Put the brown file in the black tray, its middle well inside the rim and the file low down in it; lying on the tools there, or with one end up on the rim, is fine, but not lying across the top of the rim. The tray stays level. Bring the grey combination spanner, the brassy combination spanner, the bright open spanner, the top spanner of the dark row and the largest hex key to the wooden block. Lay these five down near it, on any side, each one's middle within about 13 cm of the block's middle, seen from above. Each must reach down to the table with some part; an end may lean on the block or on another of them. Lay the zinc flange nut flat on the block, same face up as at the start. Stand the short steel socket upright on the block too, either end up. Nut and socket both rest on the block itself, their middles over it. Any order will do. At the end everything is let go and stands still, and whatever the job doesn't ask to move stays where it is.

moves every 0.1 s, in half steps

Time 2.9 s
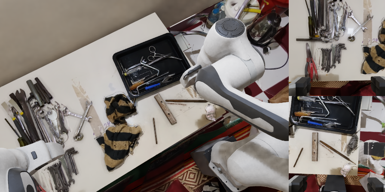C573 R554682323503600496585499552079e610593227 L416679243500600500587500550079e474594143

R500500500500498500460 L498500499500500500460
R500500500500496500460 L499500497500500500460
R500500500500486500468 L494506493498500499463
R498500499500474500490 L488512486498502499485
R499504497501458503508 L480534475496502498506
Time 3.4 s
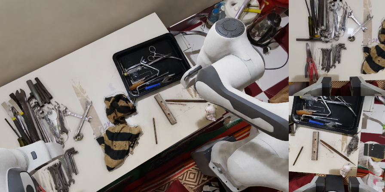C573 R553682323503600497582500558029e611593227 L416679243500600500587500550024e474594143

R497508497501444503500 L473556465494504498500
R498528495501434503500 L466596458493504497500
R499548493501430503500 L463626454493506497500
R500586489501426503500 L463660454493506497500
R500616489501426503500 L463682452493506497500
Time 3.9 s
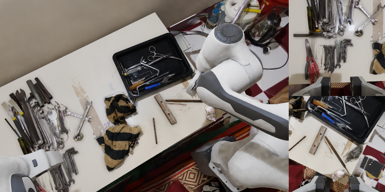C573 R553688323501600499553500585029e612592231 L410696236502600498588499548025e469591150

R500652489499426502500 L468692457493506497500
R500674489498426499500 L469694459490506498500
R501688492498430499500 L476678469492506499500
R500694494497436497500 L479662476493506497500
R500680496497450497500 L485630485494504498500
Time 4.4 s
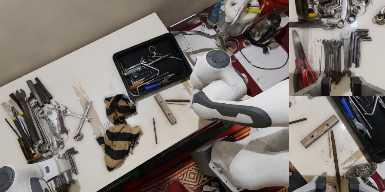C573 R552716321498600502514499599029e603588249 L407726231503600495588500547025e453587173

R501666498496462494500 L489602491494504498500
R501634503496476494500 L489566495
R502608505496486494500 L488540502
R501572509498492495500 L488522504
R498546510500494496500 L490512502
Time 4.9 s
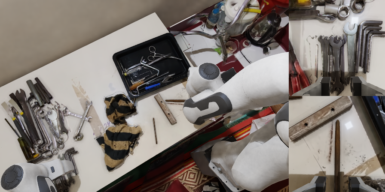C573 R553736321499600500502500600029e584589270 L406736230504600493589500546025e443589187

R497526507 L493508501
R496516505 L494506500
R495510502 L494506498
R496508500 L494506498
R496508498 L496506498
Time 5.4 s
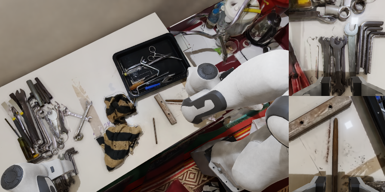C573 R553737322500600500501500600029e581590273 L406736230504600493589500545025e443589188

R496510498 L498504499
R496510498
R498508499
R498506499
hold
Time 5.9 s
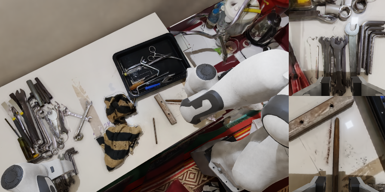C573 R552739321500600500500500600029e579591274 L406737230504600493589500545025e442590188

hold
hold
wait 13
R503502499 L499504497
R503508499 L499510497500496500500
R503512497 L499512497
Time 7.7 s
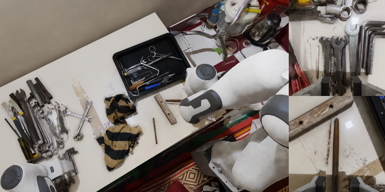C573 R552739321500600500501500600029e579591274 L405737230504600493589500546025e442590188

R506518496 L498518495500494500500
R511524494 L499524493500494500500
R513528495 L499526493500494500500
R512530496 L500528494
R512532498 L502530496
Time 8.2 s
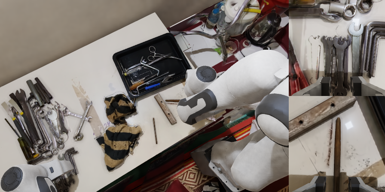C573 R552741320499600501501499600029e577592276 L405739229504600494587500549025e440590191

R509530499 L502528496
R508530501 L503528499
R506530502 L503530499
R505528504 L502528501
R502530505 L501528503
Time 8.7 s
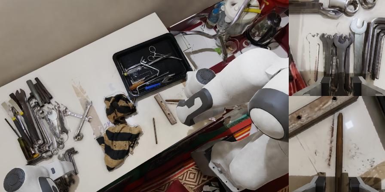C573 R553744320500600501500499600029e574593279 L405742228504600494587500549025e438592194

R501532507 L500530504
R501530507 L500528504
R501532507 L500530506
R501534507 L501530507
R501532507 L501528507
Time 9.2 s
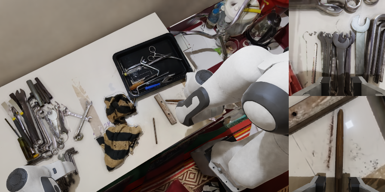C573 R553747320500600501500499600029e573595283 L405745228504600494587500549025e436593197

R500534504 L501530507
R500534504 L500530506
R500532504 L500530506
R500526504 L500530506
R500522506 L500532506
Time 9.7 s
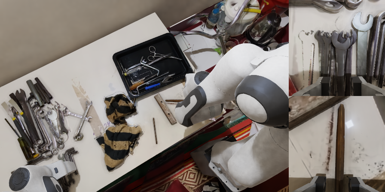C573 R553750320500600501500499600029e571598287 L405748229504600494587500549025e433595200

R500516506 L500530506
R500514506 L500530504
R500514504 L500528504
R500514504 L500528504
R500512504 L500528506
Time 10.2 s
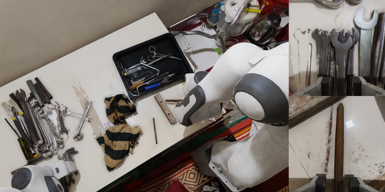C573 R553750320500600500500500600029e570598288 L405750228504600494587500549025e431597203

R501510503 L500530506
R501506503 L501530507
L502530505
L502530505
R500500500 L500500500500500500500
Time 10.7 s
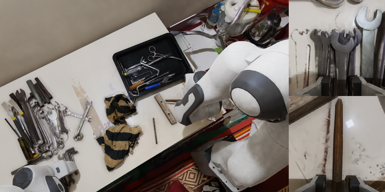C573 R553752321500600500501500600029e569600290 L405752229503600494587500549025e429599205

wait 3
R501502498 L502500501
R501504498 L504498502496500498500
R501508498 L504498502
R501510498 L504498502
R501508498 L504498502
R501508498 L504498502
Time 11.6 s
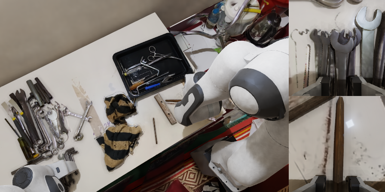C573 R553753320500600500500500600029e569600291 L405752229503600494587500549025e430599205

R500506500 L503498503
hold
hold
hold
hold
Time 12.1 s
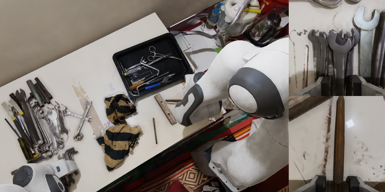C573 R553753320500600500500500600029e569601292 L405752229504600493587500549025e430598205

hold
hold
R500500500500500500471 L501500498500500500475
R500500500500502500471 L501500498500500500475
R500500500500502500485 L501500498500500500489
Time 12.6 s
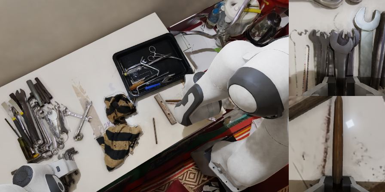C573 R553753320500600500500500600011e569601292 L405752229504600493587500549011e431598205

R500500500498502499489 L501500498500500500489
R500500500498502499489 L501500498500500500489
R500500500498502499489
hold
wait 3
R501492498
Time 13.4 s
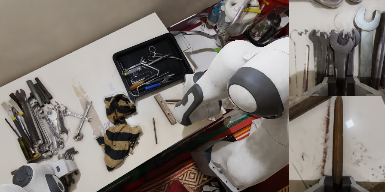C573 R553753321500600500501500600011e569601291 L405752229504600493587500549011e431598205

R501486498
R501452498
R501420498
R498384499
R492356494
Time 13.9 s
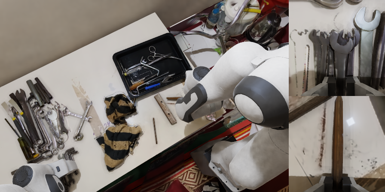C573 R554747323503600498501502600011e572596284 L405752229504600493587500549011e431598205

R479368493504496506490
R470390494503494508490
R445430523501488509490
R421460554500482506490
R390482593498474504490
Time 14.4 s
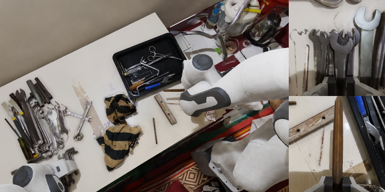C573 R547731329500600500496500600011e582590272 L405752229504600493587500549011e431598205

R368494625497468501490
R353506645498464499490
R348514653499462497490
R344520656497462497490
R346522657496462498490
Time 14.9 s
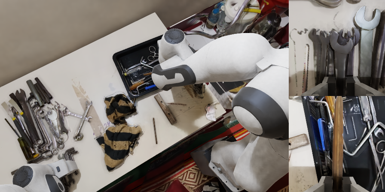C573 R522729354501600501477499597011e567597282 L405752229504600493587500549011e431598205

R358520649496466500490
R369518639497468501490
R397530607497474503490
R420540579497480503490
R448556548497486503490
